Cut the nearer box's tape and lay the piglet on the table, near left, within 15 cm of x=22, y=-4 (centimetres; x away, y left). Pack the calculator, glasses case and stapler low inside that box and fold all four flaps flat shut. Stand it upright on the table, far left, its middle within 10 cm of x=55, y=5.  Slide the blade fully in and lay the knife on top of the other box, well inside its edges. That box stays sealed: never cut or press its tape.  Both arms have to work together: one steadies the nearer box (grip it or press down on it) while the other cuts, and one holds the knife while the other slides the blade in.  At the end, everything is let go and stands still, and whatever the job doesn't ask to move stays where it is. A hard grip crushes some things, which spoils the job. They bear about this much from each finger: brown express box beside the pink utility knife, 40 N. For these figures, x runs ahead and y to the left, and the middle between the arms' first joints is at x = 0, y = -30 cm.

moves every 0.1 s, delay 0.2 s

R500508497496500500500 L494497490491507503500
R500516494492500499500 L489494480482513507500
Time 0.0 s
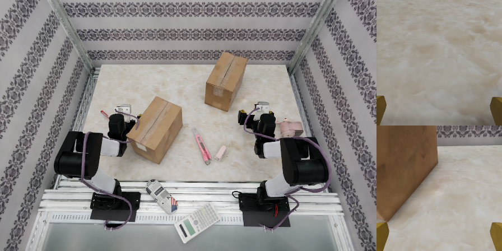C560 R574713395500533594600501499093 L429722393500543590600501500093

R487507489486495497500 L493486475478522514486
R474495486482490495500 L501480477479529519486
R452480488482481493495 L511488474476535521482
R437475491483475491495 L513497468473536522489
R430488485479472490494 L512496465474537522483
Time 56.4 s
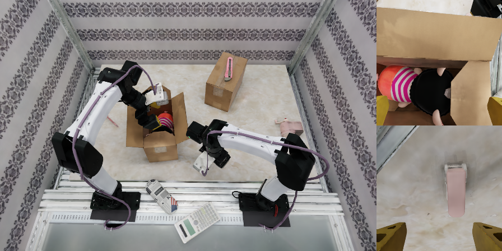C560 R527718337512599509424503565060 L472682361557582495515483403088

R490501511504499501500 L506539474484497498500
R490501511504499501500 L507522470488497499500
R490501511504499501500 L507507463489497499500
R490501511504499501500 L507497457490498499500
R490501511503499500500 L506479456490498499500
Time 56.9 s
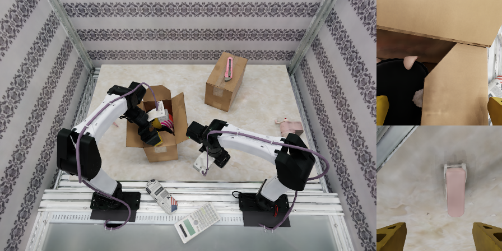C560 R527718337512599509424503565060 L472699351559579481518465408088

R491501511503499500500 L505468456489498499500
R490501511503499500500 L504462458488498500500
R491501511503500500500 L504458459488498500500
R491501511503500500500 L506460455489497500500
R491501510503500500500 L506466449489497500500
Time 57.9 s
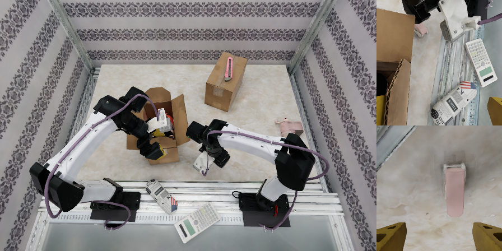C560 R527718337512599509424503565060 L478680328562576483515467407088

R491501511503500500500 L484488521493488508500
R491501510503500500500 L482484541494471515500
R491502511503500500500 L479489547494456521500
R491501511503500500500 L477501535491446526489
R491501511503500500500 L476507531490440528489
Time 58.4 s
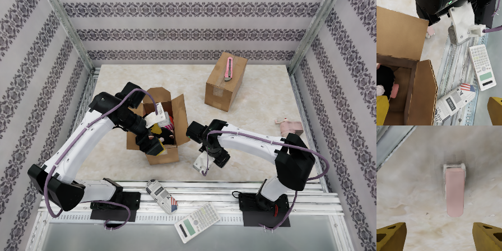C560 R527718337512599509424503565060 L476675336560580492531468410088

R491501511503500500500 L477509530491438528486
R491501511504500500500 L478509529492438528491
R491501510503500500500 L480511529493439526487
R492501509503500501500 L482513527493441524491
R493501508 L489531518491447519489
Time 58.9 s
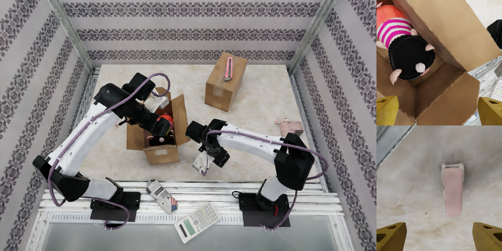C560 R526718337512599510424503565060 L473675350531593518586481452068

R493501508503500501500 L495546511489453513493
R493501508 L493561496486464511491
R493501507 L491572488484472510494
R494501507 L492553489488482508500
R494501507 L495530493493489506500
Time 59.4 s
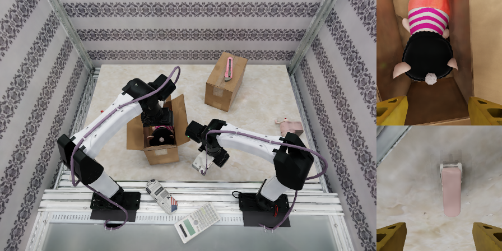C560 R526718338512599510424502565060 L473688356505599515600494505051

R494501507 L498512497498494503500
R494501507 L496509494497496504500
R494501507 L495509492497497504500
R494501507 L494509491496498505500
R495501505 L493509491496498505500
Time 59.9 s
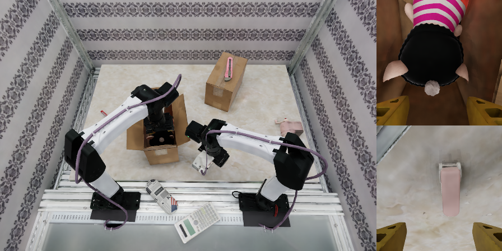C560 R526718338512599511424502565060 L473696356502599511599496516050

R497500503 L493509490496498505500
R498499501 L493509490496498505500
L493509490496498505500
L493509490496498505500
L493509490495498505500
L493508491496499505500
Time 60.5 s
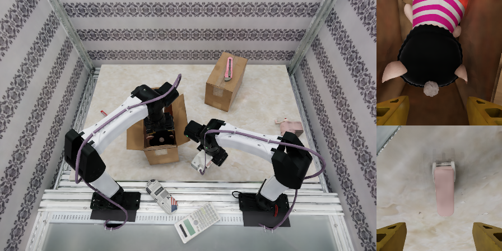C560 R525718339511599512424501564060 L473696356502599511598496517050

L495505494497499504500
L495505494497500504500
L495505494497500504500
L495505494497500504500
L495505494497500504500
L495505494497500504500
L495505494497500504500
L494505495497500504500
L494504495498500504500
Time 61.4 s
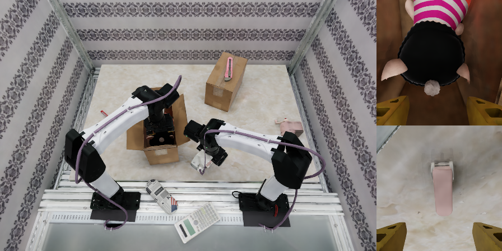C560 R524718339511599513424500564060 L473697356501600510598497517050

L495503496498500503500
L495502497498500503500
L495501497498499503500
L495501497498499503500
L495501497
L496501498
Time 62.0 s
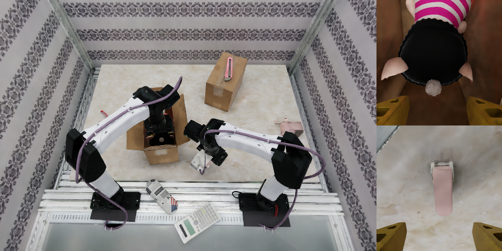C560 R524718339511599513424500564060 L473698355500600508598499518050

L496500498
R495513502501498501500 L497510499500500501500
R490527503502495503500 L498520499502500500500
R492534502502496502500 L498526498
R498536499500497501500 L501521501504500498500
R501533499500498500500 L503511505506500496500
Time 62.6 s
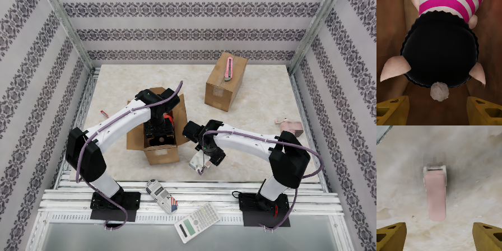C560 R522723340509599514423498563060 L470706352495600503598504518050

R503531499499498500500 L503506507506500496500
R505523498499498498500 L503500506506500497500
R506515496498498498500 L502496505505500497500
R506508497 L500494503504500498460
R507506496 L498494501503500499460
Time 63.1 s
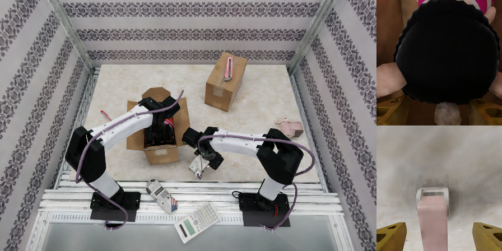C560 R522732340510599514422499563060 L470711351496600504598504517050

R507507496 L492482495501499500468
R507507496 L487472490500499502483
R507506496 L484454486499499502485
R508506496498498498500 L482437483500499502486
R508506496498498498500 L486423488506500497487
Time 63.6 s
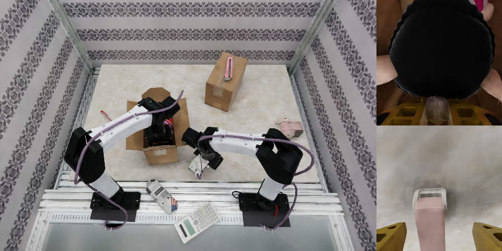C560 R522732340509599514422498563060 L469709350494600502598505517013

R508506495498498498500 L488417490509500493487
R508507496 L490414493517500487490
R508507496 L493414496523500482490
R508506495 L495414498525500480490
R508506496 L498412503526500479490
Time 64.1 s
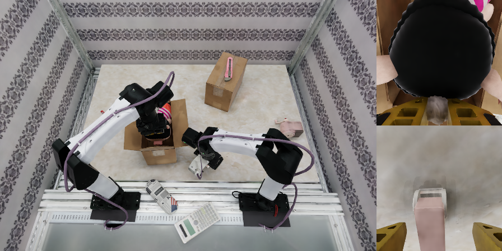C560 R522732340509599514422498563060 L469683349504599513598494517013

R508506496 L499437504519500485490
R508506495 L499464502512500491490
R508506496 L497483500506500496490
R508506496 L498487502505500497490
R508506496 L498486502505500497490
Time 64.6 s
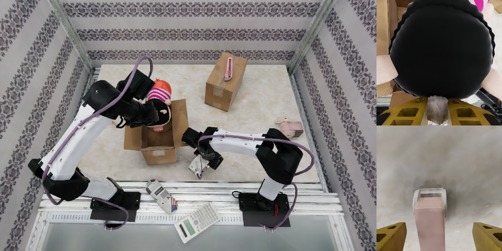C560 R522732340509599514422498563060 L469662349521592533595473513013

R508506496 L498486502505500497490
R508506496 L498486503506500497490
R507505496 L499485503506500496490
R504503497 L499485503506500496490
R501501499 L499485503506500496490
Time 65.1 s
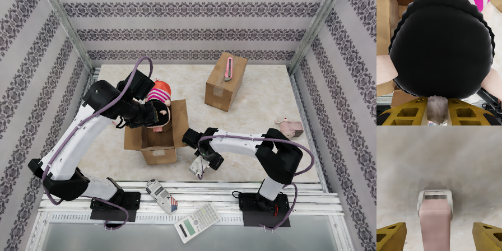C560 R523733339511599513421501561060 L468662348521592533596474514012

L499485503506500496490
L499486503506500496490
L499485503506500496490
L499486503506500496490
L499486503506500496490
L499486503506500496490
L499486503506500496490
L499486503506500496490
L499486504506500496490
L500488504505500497490
L501493504503500498490
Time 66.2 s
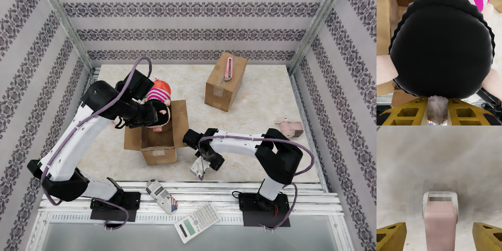C560 R523733339511599513421501561060 L468660348522591535595472513012

L502497504
L502498504
L502498504
L502498504
L481497505505495502490
L461496506509490505490
L444495505511486507490
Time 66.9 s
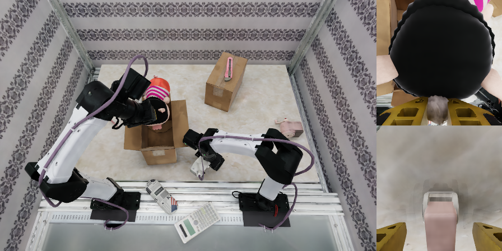C560 R523733339511599513421501561060 L467659348523590537595470514012

L439498502511486509490
L438504501507486510490
L438510501503486511490
L436516499499484510490
L435520496496483509490
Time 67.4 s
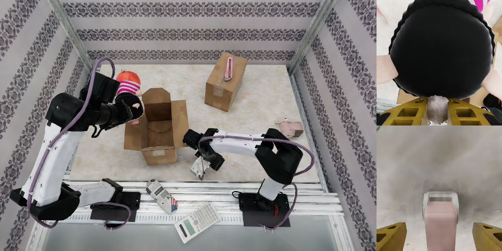C560 R523733339511599513421501561060 L445655348509585551591472530012

L443534489489484507490
L453546484484486505490
L477561480478493500490
L493569477476497496490
L504571478475500493490
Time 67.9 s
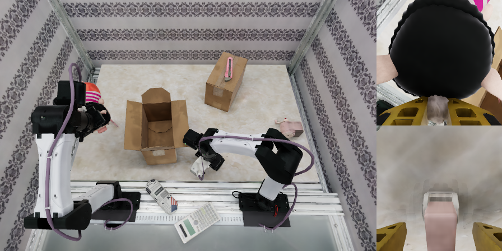C560 R523733339511599513421501561060 L417668343484591539578487561012

L507570480476500491490
L507567486483500491490
L507567490490500492490
L507560493495501494490
L507551495498501495490
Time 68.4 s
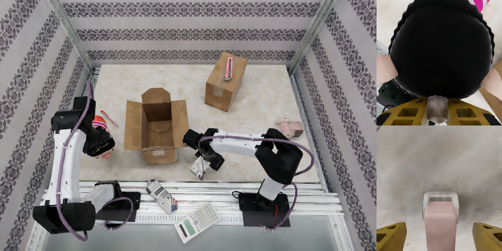C560 R523733339511599513421501561060 L418692334490599512576500565012

L505539498499501496490
L505534497498501497490
L504523496497501497490
L504515495497501497490
L505510491495501497538
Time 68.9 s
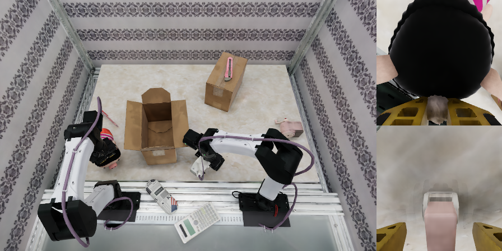C560 R523733339511599513421501561060 L418708332492599508576501565012

L505510486493501497538
L504486485493503498528
L503462485493504499500
R505500497499500498460 L506440497500516501500
R509500494498500496460 L510434505503527503500
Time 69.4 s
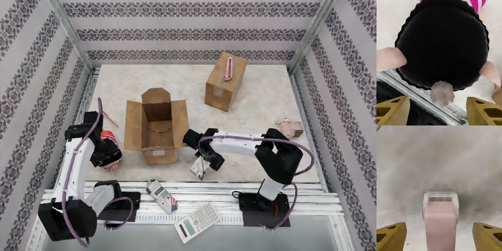C560 R523733339511599513421501561060 L418704333492599511577499564049

R517474489497500494460 L520447509503543505510
R524448483496501493478 L527457513503555507510
R525424483496501494479 L534470509502560508511
R518410487499501498479 L539476505502561507506
R516410488 L549486495501561506507
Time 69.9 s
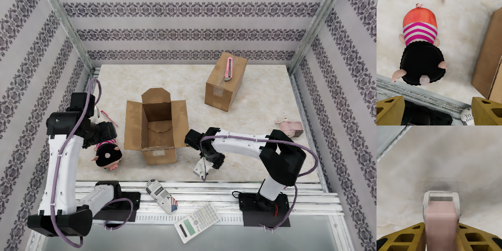C560 R528724336516598510421507561022 L424677342494594535598499522061

R519415486499501498490 L556491486500561505500
R515418486503504506490 L564498476497562504505
R510418487507508516490 L566500470497561503500
R497424491506520525490 L563504466496561504505
R483430495503532532490 L559507464495560506500
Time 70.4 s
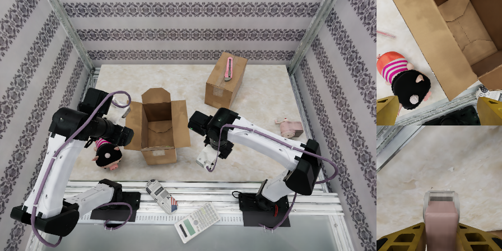C560 R529691335506599516422495562022 L445671339516591538584508446070

R471452501495539529490 L551512459495559508505
R465469505489543525490 L545516455495559510500
R461484509484545520490 L535523447496559513505
R457492511482546517490 L527528441496558515500
R455495511481546516490 L521536435496558518505
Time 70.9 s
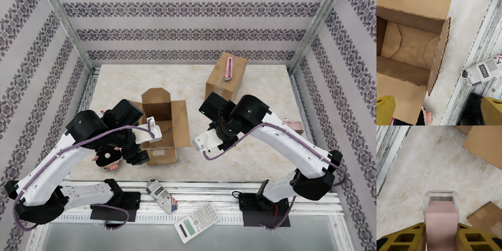C560 R521672336482597518458476587022 L466672325531593521521515403077

R454493511481546517490 L516543435496557521500
R454492510481547516490 L511557446496551524500
R452491510480547515490 L508568458498545525500
R451492510479547515490 L503578477500532519500
R450493508478547515490 L501580491502522511500
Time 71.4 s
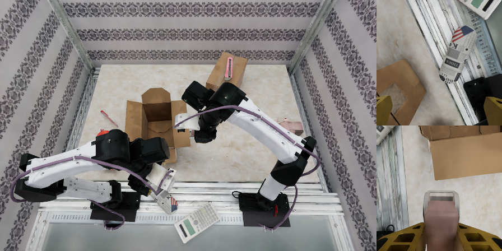C560 R507673340477597509506492600022 L473683303521598502454511412082

R451494506477546514490 L492580498503515508500
R449493506477546514490 L488578500503513507500
R448493506475545513490 L488552498501510505500
R447493505474545513490 L488528496499506505500
R445493504474544513490 L493510496499504503500
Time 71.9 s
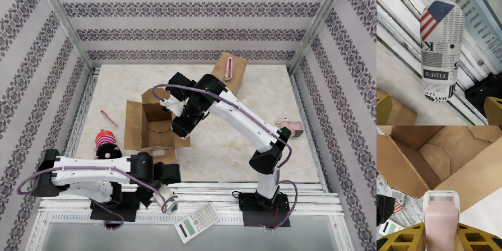C560 R491673344468595501556518581022 L470713300503600501433502426082

R445494503474543513490 L492508495499503504500
R446495501475541513490 L489508495498503505500
R448498501476539513490 L488508494498503505500
R459507501481529508490 L488508494498503505500
R466513503485520505490 L488508495498502505500
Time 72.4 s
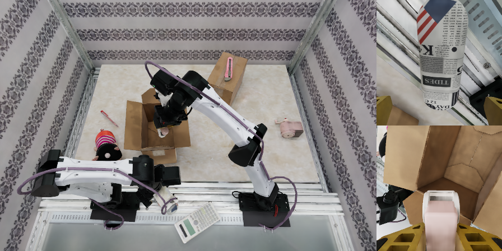C560 R473674347457590494585543529022 L471716301504600501431504427082

R474509504491512505490 L488509495498502506500
R478502503495506506490 L488509495498502506500
R482494502498503507490 L487509495498502506500
R483494502499502507490 L487509495498502506500
R484495502500501507490 L487509495499502506500
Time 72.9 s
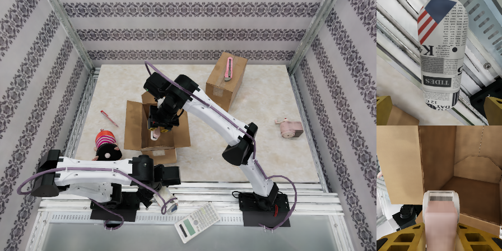C560 R469679347457590491589544509022 L471716301505600501431504427082

R485496501500501506490 L487509495499502506500
R485496501500501506490 L487509495498502506500
R485494501500501506490 L487509494498502506500
R485494501500500507490 L488509494498502506500
R485494501501500507490 L487509494498502506500
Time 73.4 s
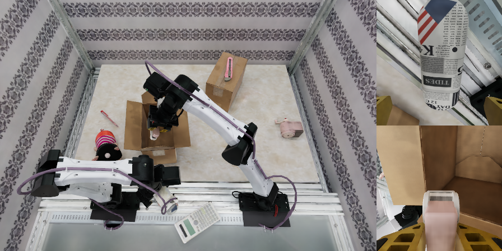C560 R468679347456589490589544508022 L471716301505600501431504427082

R485494501501500506490 L487509495498502506500
R486494501501500506490 L487509494498502506500
R486492501501500507490 L487509495498502506500
R486493501501500506490 L487509495498502506500
R486493501501500506490 L487509495498502506500
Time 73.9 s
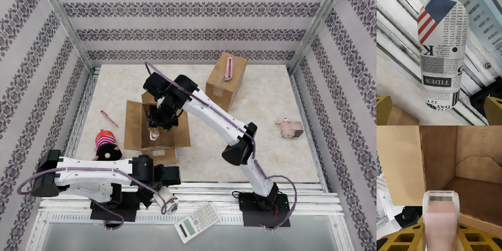C560 R468679348456589490589545508022 L471716301505600501431504427082

R486493501501500507490 L487509495498502506500
R486493501500500506490 L487509495498502506500
R486494501500500506490 L488508495499502505500
R487493501500500506490 L491505496499502504500
R488495500500500505490 L494503497499501503500
R488495500500500505490 L495501498
R488495500500500505490 L495501498
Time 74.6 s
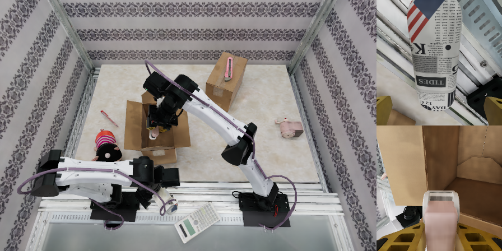C560 R468678348455589491589545508022 L469718300502600501430502428082

R488495500500500505490 L495501498
R488495500500500505490 L495501498
R488496500500500505490 L495501498
R490498500500500504490 L495501498
R492499501500500503490 L495501498
R494500502 L495501498
R495500502 L496501498
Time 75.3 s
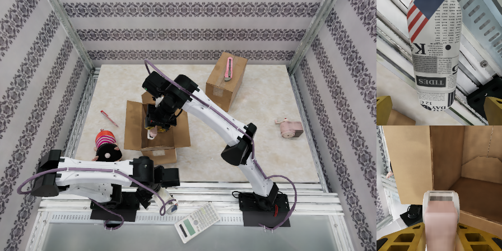C560 R466677347453588491587548508022 L469718300502600501430502428082

R495500502 L496501498
R495500502 L497501498
R495500502 L498501498
R495500502 L498501499
R495500502
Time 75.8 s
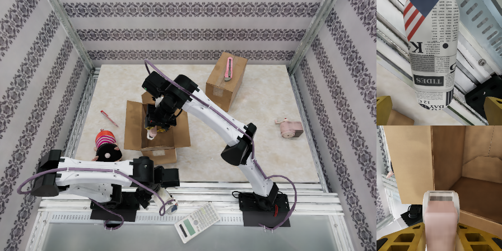C560 R466677347453588490587548508022 L468718300501600501430501429082

R495500502 L499501499
R492518502499500499490
R490537501497499496490
R493555499494499491490
R495558496494499490490
R493557498495499491490
R491559498495499491490
R488557499496499494490
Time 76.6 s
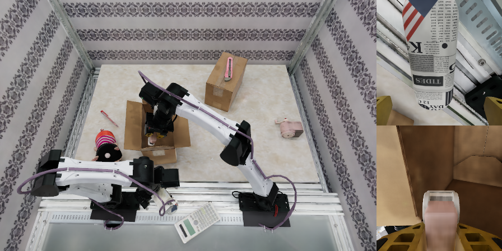C560 R464695347462591484592539506022 L468718300501600501430501429082

R487555500498500497490
R489551499
R488547499
R490546499500500500490
R492546499
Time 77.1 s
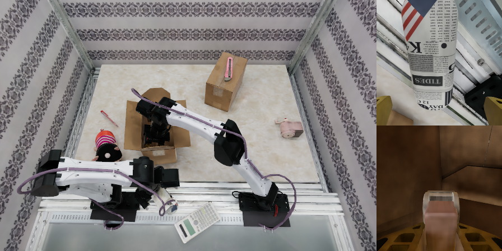C560 R460714346467592480594534505022 L468718300500600501430501429082

R498542498499500498490
R502536497499500497490
R504523497499500497490
R505514497499500497490
R506509497499500497514
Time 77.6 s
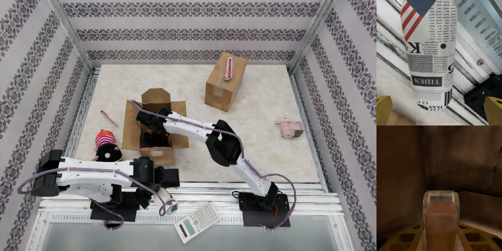C560 R458729345468593480594534506022 L468718300500600500430500429082

R506508497499500497513
R506508497498500497512
R506508496498500497500
R506508496499500497500
R507508497498500497500
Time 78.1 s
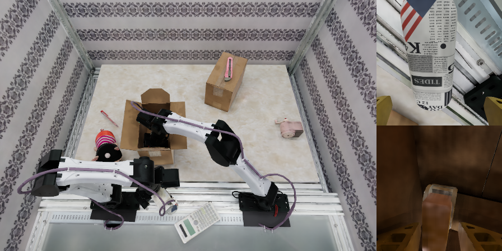C560 R458729345468592480594534506034 L468718300500600500430500429082

R509509495498500496500
R511509494497500495500
R514495493497500494500
R517480491496500492500
R519463492496500493500 L503500500500501499500
R521450493496500493500 L506500501500501497500
R530444493496500493500 L509513505501501496507
R538438494496500492500 L512526510501501495507
R536430496499499496500 L512533510501501495505
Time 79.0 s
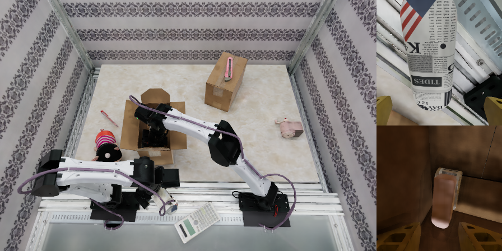C560 R458719345468593479594533505034 L468719299500600500430500429083

R531419500502499501500 L516531510501501494500
R532416506509496507500 L518525508501501493500
R536419508515494509500 L517523506501501493500
R558442515521489500500 L513515505501500494500
R573453524528485495500 L511507504501500495500
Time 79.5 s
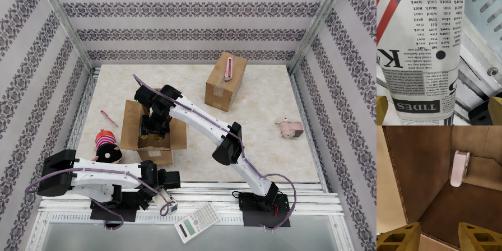C560 R461693347461591484591540508034 L466731301495600500430496429089

R584469532533483491500 L512501504501500494500
R586480537537482491500 L512500504501500495500
R584485538540480495500 L511500504501500495500
R579483539544478499500 L511500504501500495500
R576480538546476502500 L511500504501500495500
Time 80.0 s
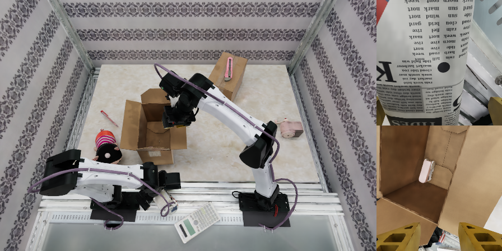C560 R491681354466594505588530536034 L466734301495600500429496429089

R574478538547475503500 L510499504501500495500
R579485534542481502500 L510499504501500495500
R584492530537488500500 L510499504501500495500
R556493520526491499500 L510499504501500495500
R524490511518491499500 L510500504501500495500
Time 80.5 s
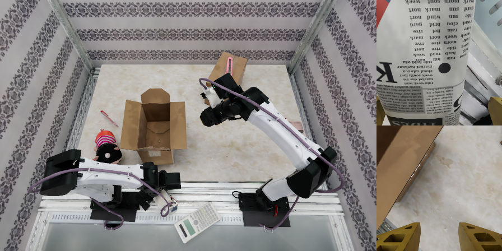C560 R521680363461585534579513560034 L466734301496600500429497429089

R499489506512491500500 L510500504501500495500
R497493502508494500500 L509499504501500496500
R500496500506496500500 L507499503501500496500
R501497499504497500500 L507499503501500497500
R501497498504498500500 L507499503501500497500
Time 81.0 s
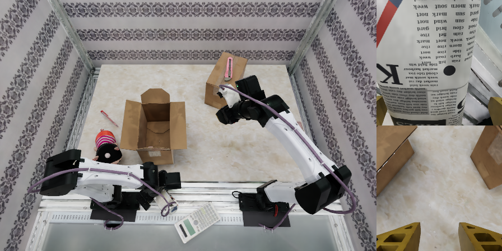C560 R532678368459579545576502565034 L467734301497600500430498429089

R502498498504498500500 L507499503501500497500
R502498498504498500500 L507499503501500497500
R502498498504498500500 L507499503501500497500
R502497498504498500500 L506499503501500497500
R502497498504499500500 L505499503
